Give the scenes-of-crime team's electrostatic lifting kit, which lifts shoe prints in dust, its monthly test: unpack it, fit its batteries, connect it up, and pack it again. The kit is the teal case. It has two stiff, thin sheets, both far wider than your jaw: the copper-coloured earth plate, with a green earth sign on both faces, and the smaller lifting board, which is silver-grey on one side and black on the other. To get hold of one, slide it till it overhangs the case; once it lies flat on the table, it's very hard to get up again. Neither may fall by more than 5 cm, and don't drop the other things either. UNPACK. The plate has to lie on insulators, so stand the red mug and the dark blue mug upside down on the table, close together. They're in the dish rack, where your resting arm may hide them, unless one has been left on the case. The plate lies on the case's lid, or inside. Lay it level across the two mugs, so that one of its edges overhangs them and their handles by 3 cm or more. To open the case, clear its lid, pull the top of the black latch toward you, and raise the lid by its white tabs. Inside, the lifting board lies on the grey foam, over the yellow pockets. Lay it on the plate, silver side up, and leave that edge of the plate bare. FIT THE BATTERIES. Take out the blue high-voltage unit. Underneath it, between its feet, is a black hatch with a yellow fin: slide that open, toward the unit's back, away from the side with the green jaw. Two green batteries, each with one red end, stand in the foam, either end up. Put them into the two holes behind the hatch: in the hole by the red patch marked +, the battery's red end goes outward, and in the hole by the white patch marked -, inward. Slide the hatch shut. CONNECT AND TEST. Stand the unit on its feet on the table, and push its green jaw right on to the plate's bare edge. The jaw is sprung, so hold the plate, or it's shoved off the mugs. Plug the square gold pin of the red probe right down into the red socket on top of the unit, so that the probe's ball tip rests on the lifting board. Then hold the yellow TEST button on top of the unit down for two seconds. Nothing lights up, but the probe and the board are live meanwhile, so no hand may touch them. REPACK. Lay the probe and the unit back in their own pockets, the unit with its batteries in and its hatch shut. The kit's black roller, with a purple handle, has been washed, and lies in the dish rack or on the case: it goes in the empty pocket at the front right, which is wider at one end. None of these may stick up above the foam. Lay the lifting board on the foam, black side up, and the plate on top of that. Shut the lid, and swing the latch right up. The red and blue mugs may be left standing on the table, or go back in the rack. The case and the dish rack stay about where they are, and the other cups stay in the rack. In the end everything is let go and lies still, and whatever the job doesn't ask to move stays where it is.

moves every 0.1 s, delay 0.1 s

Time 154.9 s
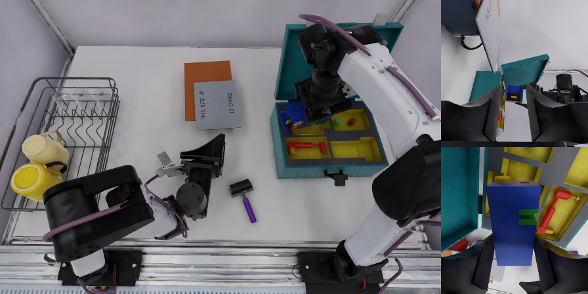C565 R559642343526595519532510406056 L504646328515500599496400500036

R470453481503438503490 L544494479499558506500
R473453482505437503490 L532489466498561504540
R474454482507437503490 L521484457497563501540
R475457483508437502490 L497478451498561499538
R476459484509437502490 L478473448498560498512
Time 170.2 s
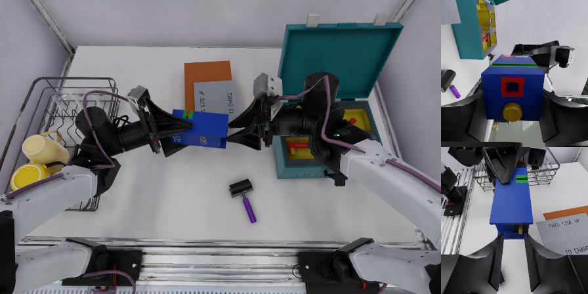C565 R506625320402515510510504599031 L488625321592504540503400504060

R495493503
R497495496
R498497490
R499498487
R500498484
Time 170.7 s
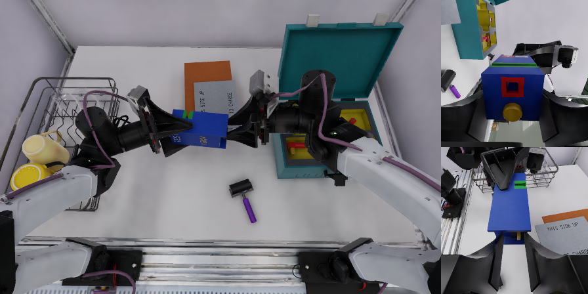C565 R504623320402514510511502599031 L488625321592504540503400504060

R501500482
R501502486
R501503485
R501503484
R501503482
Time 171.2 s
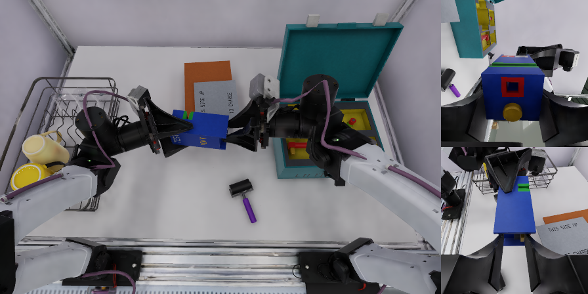C565 R504622318402514512513501599031 L488625320592504539503400504060

R500503481
R500503481
R501503482
R501503484
R501503486
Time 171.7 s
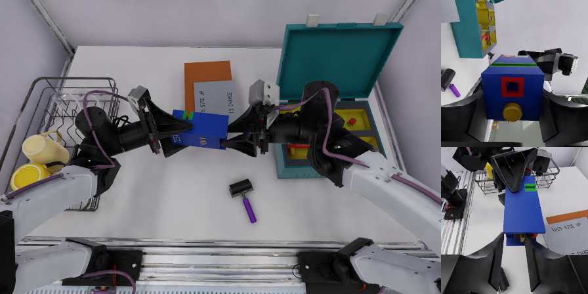C565 R504622315402514513513501599031 L488625320592504539503400504060

R501503489
R501503489
R501503489
R502503489
R502503490
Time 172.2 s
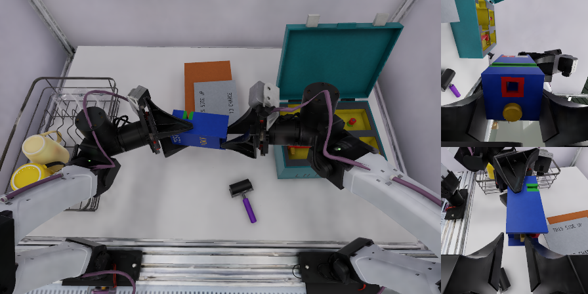C565 R504622314402514512513501599031 L488625320592504539503400504060

R501503493
R501503496
R500503497
R500503498
R500503498
R500503498
R500503498
R500503498
R500503498
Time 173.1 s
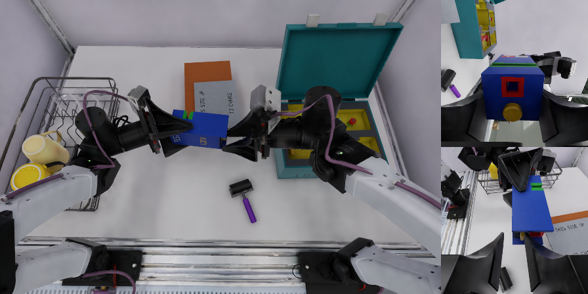C565 R504622312402514512512500599031 L488625320592504539503400503060

R500503498
R500502498
R500502498
R500502498
R500502498
R500502499
R500502499
R500502499
R500502499
R500502499
R500502499
R515502498
R529502497
R536505506488508497500
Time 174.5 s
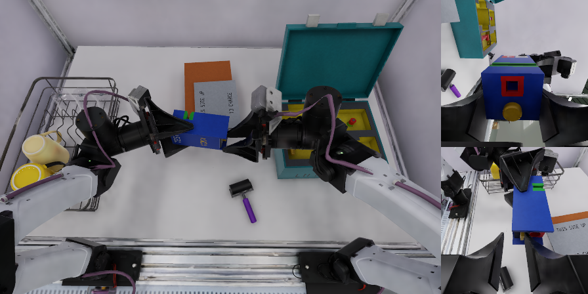C565 R505623312401513510510502599031 L488625320592504539503400503060

R536504515479516495500
R529501529473526493500 L500500496
R526501537469532492500 L502500492500505500490
R526499544468537491500 L503499491500505500490
R528504547466540489500 L503499491501505500490
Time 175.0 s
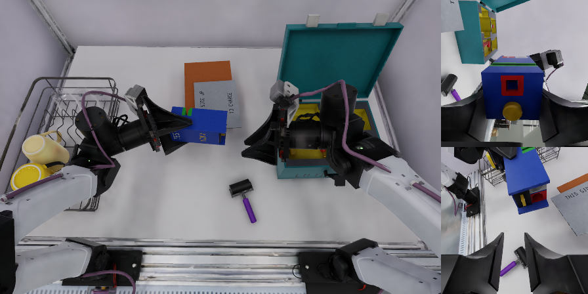C565 R516627312404524516524535591031 L487625323590504544503400504060

R532507547466542489500 L502500492500505500490
R535508545466543488500 L502500494500504500490
R539508542467545488500 L501500496
R542508540468545488500 L501500498
R545508538470546487500
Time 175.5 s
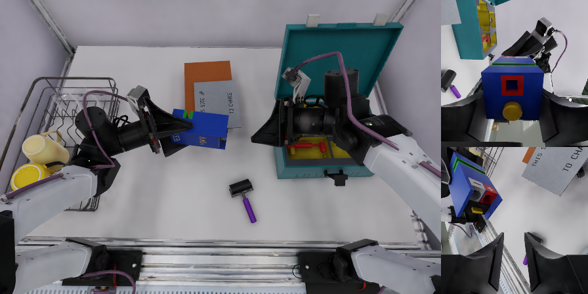C565 R524632321418547533558566548031 L488625321592504540503400504060

R548509536471547486500
R551509534472547486500
R554508532473548485500
R558508530474549484500
R560508528475549483500
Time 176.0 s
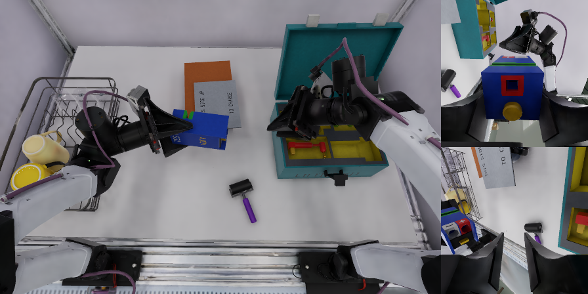C565 R537636328442572539573567485031 L488625320592504539503400504060

R563509526476549482500
R566510524476549481500
R571511523477548479500
R574511522477548478500
R580513522477547476500
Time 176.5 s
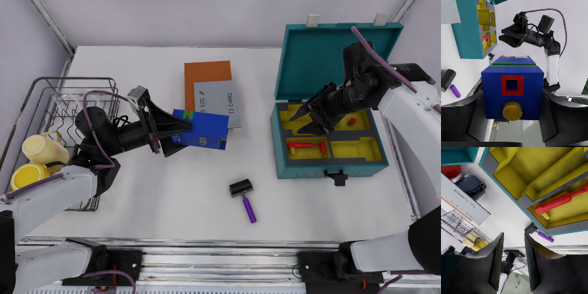C565 R553641334471591530557541429031 L488625320592504539503400504060

R584516521477547475500
R586520523479543475500
R586523523480539476500
R575522522485530479500
R565520520489522481500
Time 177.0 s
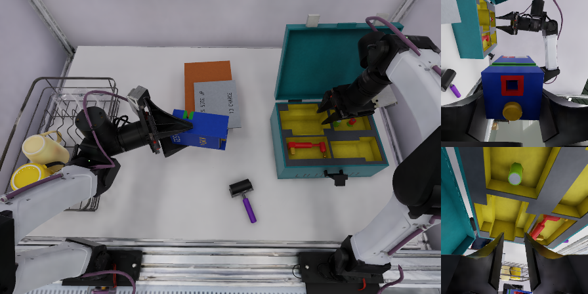C565 R574649343494599509521510403031 L488625320592504539503400504060

R547510510495513484500
R535500505498506485500
R528493502501503486500
R526492503501501487500
R526492504502501487500
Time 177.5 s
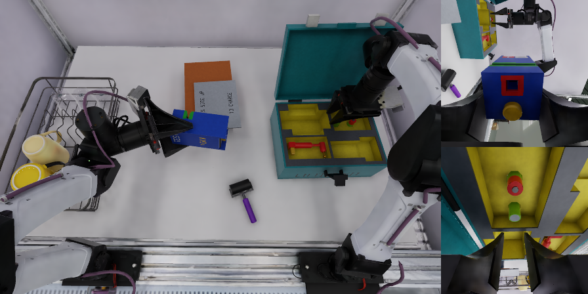C565 R584656347499600498504498400031 L488625320592504539503400504060

R525492504502501487500
R524494503501501488500
R521496500500501489500
R516498499500500491500
R511501498499500493500
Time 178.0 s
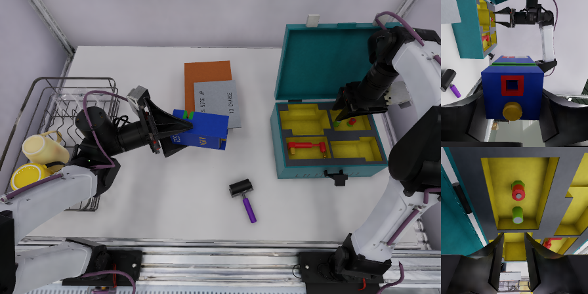C565 R588654348506600500503500400031 L488625320592504539503400504060

R506501499500500496500
R503500499
hold
hold
hold
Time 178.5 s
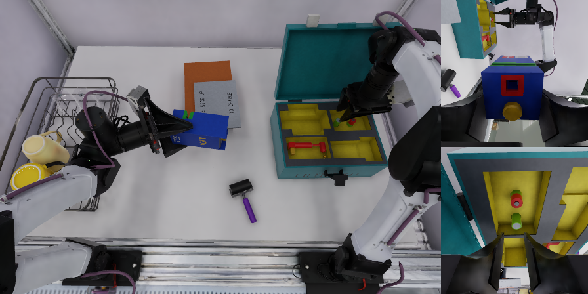C565 R591654348511599499502499400031 L488625320592504539503400504060

hold
R500507499
R500512498
R501515498
R501508502
R502504505504499500500
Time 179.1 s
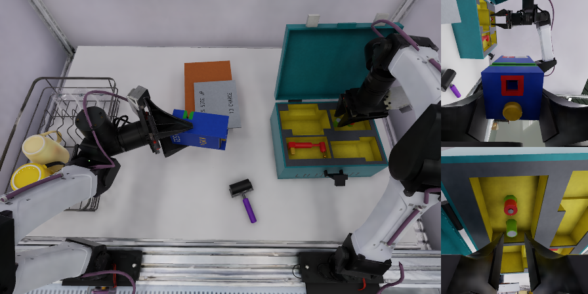C565 R590659346511599496502495400031 L488625320592504539503400504060

R502502505504499500500
R502504504503499500500
R502505502503499500500
R502505502503499500500
R501505502503499500500
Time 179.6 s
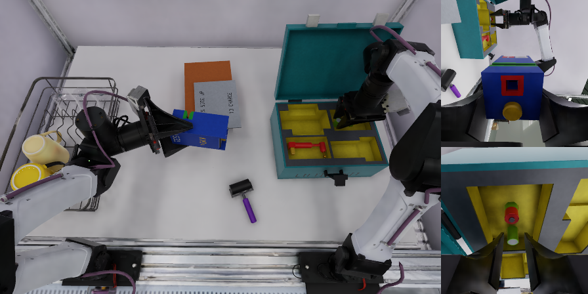C565 R591662346511599496502496400031 L488625320592504539503400504060

R501500503503499500500
R501497504503499500500
R501497504503499500500
R500497503503498500500
R500497502
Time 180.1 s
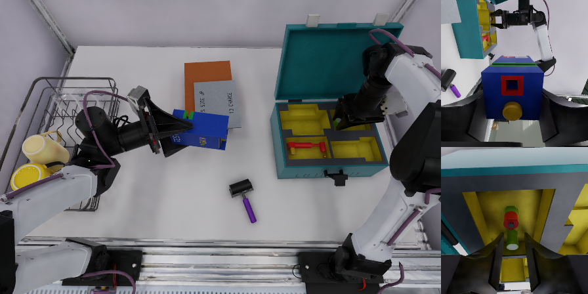C565 R591664346511599497501497400031 L488625320592504539503400504060

R500497502
R500497502502499500477
R500497502501499500477
R500498501501499500485
R500498500500499500492
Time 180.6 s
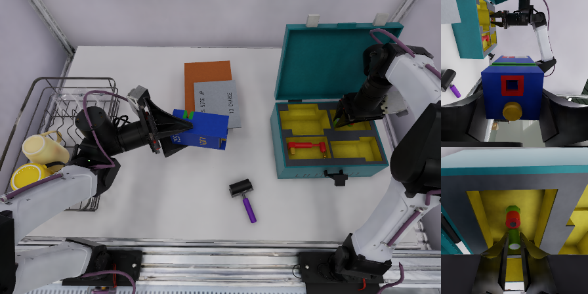C565 R591663346511599499502498400017 L488625320592504539503400504060

R500498500500500500492
R500499500500500501492
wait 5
R499490500503500500490
R499482500505500499490
R499471500508500498490
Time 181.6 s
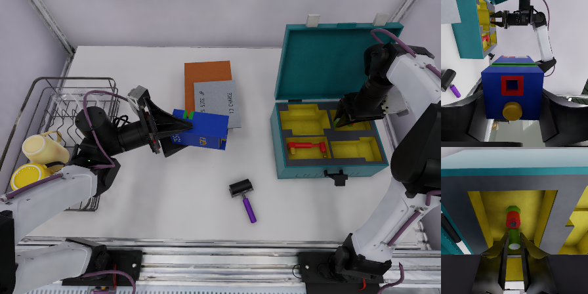C565 R591662347511599500503500400017 L488625320592504539503400504060

R499466500510500498490
R498460502513499498490
R497456505516498498490
R486461518523489500490
R476467531528480502490
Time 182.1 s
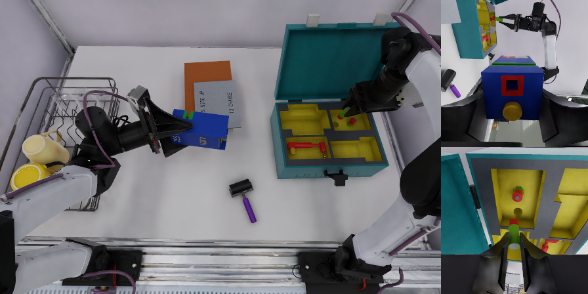C565 R591646347514598517504516401017 L488625320592504539503400504060

R466474542533472502490
R460476549535468502490
R455473549537465500490
R454465549540464498490
R454458543542463495490
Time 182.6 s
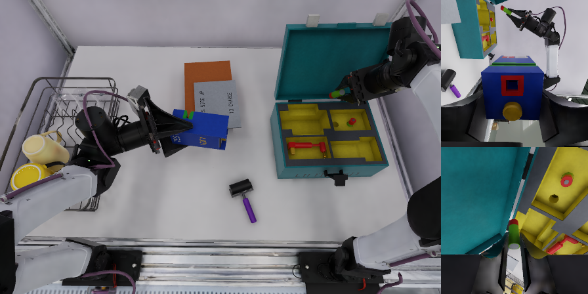C565 R582636356502586551530548418017 L488625320592504539503400504060

R453453539544463494490
R452450532544464492490
R451449526545464491490
R450449518545465489490
R449448512546465488490
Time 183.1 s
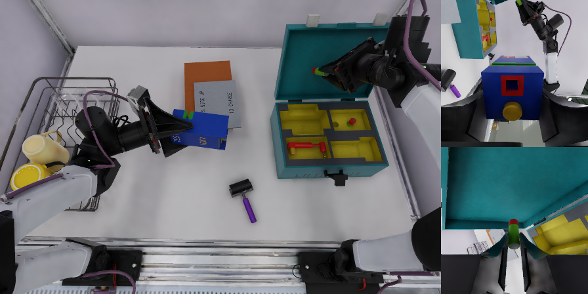C565 R568623364480558579560571463017 L488625320592504539503400504060

R449448503547466487490
R449448497549467487490
R449451487549468486490
R449452480550468486490
R449457469551469485490
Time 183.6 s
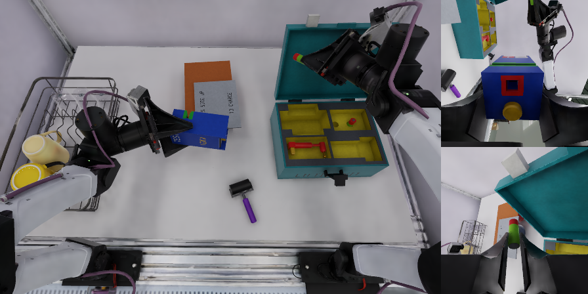C565 R552611361455524586573565520017 L488625320592504539503400504060

R450462460551470485490
R450474446551470485490
R451483436551470485490
R456499430545472487490
R461510429539474489490
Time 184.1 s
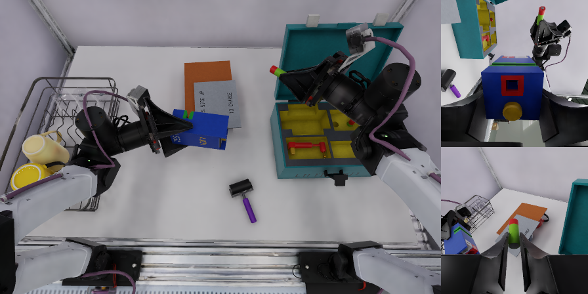C565 R536607343428496570566530569017 L488625320592504539503400504060

R470518439529479493490
R477523448521483495490
R480523463513488497490
R480524473507491498490
R472514490505494499490
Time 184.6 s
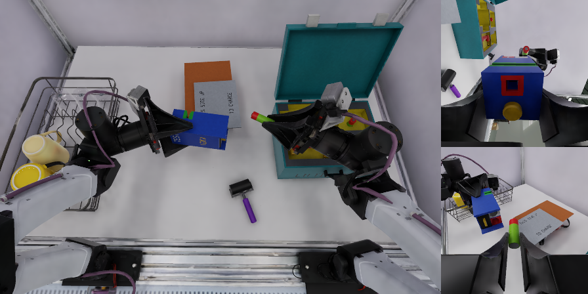C565 R526617322414489550549507587017 L488625320592504539503400504060

R466507504504496500490
R473502510504499500490
R485497512504501501490
R495487510507503502490
R496485508507502503490
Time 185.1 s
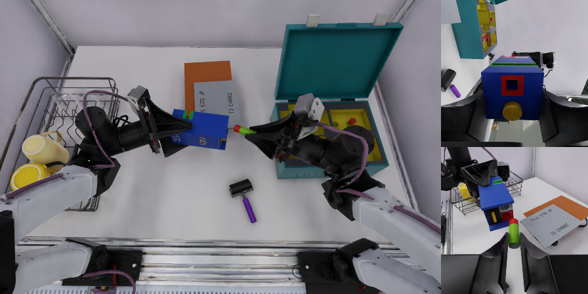C565 R518624320411493545544508589017 L488625320592504539503400504060

R496486506507501503490
R495486505506500503490
R495488504506500503490
R496492503504500502490
R498496501
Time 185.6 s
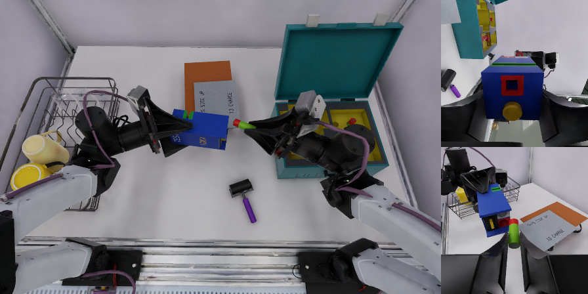C565 R517620321412489546546504589017 L488625320592504539503400504060

hold
hold
hold
R500502500
R500502500
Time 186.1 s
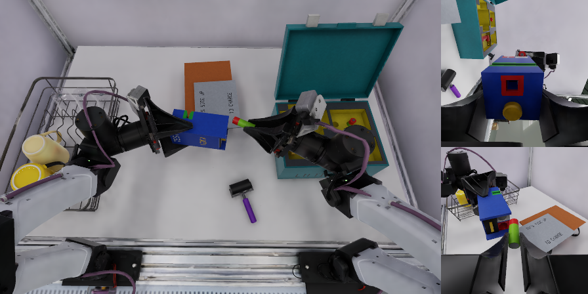C565 R517619322412487546546502589017 L488625320592504539503400504060

R500502500
R500502500
R500502500
R500502500
R500502500
R498503498499498499490
R496504495498498499490
R494505493498497499490
R492505492498496499490
R495505494498497499490
R495504497498498499490
R495503498498498499490
R493502499499497499490
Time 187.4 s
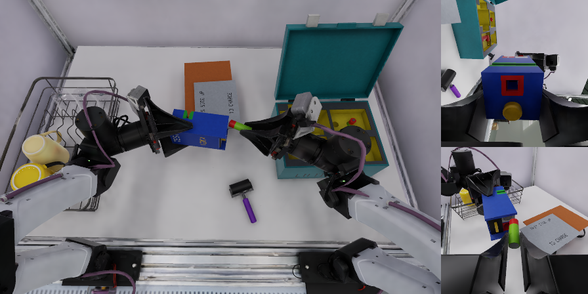C565 R515620320411488543543503590016 L488625320592504539503400504060

R493500500
R495501499
R497501498
R499502499
hold
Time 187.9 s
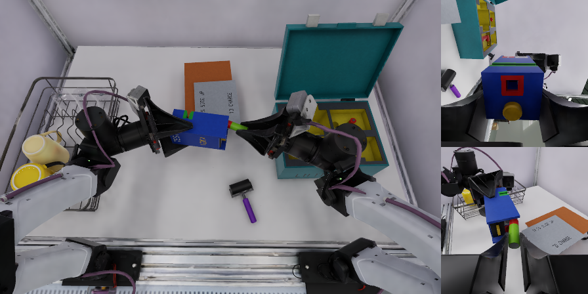C565 R513620320410488541541503591016 L488625320592504539503400504060

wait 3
R498502499
R497502499499498500490
R495501499
R495500500
R494498499
R495497499500498500490
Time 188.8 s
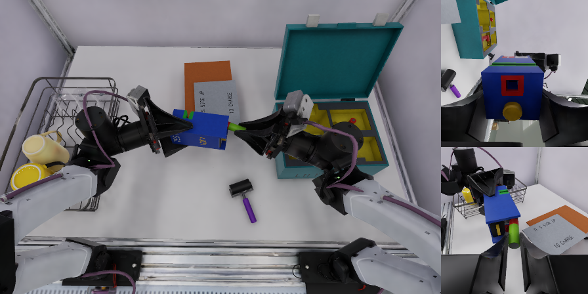C565 R512621320409489540540504591016 L488625320592504539503400504060

R496498499
R497498498
R497500496500498500490
R497501496
R498501496
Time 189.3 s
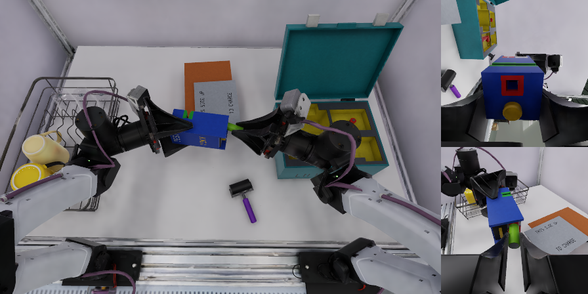C565 R510620320409489539539504592016 L488625321592504540503400504060

R497501496
R497501496500498500490
R497500496
R498500496
R498500496
R498501496
R498501496
R498501496
R498501496
